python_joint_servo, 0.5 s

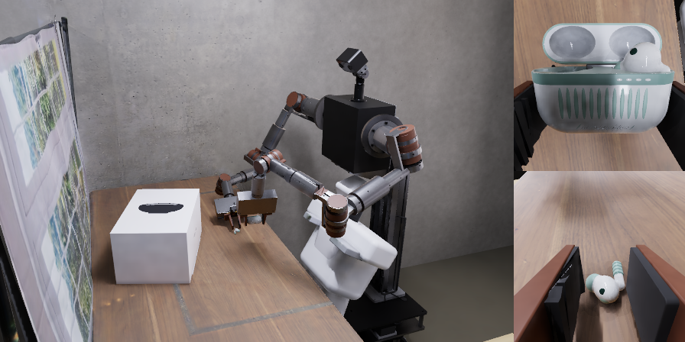R joints -64 81 72 -65 81 62 -75, 512 -4 29, 10 91 -41, 99 -14 -7, 24. L joints 19 65 -25 -83 -84 84 34, 492 172 127, -6 -38 -92, -99 16 0, 61. Camera 1037 1672 915, -33 -88 -34, -94 35 0
right.servo_j([-1.112, 1.411, 1.261, -1.139, 1.413, 1.074, -1.300])
right.gripper.move(0.024)
left.servo_j([0.324, 1.135, -0.436, -1.457, -1.473, 1.458, 0.587])
left.gripper.move(0.061)

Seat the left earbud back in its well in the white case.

right.servo_j([-1.111, 1.417, 1.260, -1.131, 1.412, 1.071, -1.306])
right.gripper.move(0.019)
left.servo_j([0.316, 1.144, -0.435, -1.470, -1.467, 1.458, 0.570])
left.gripper.move(0.050)
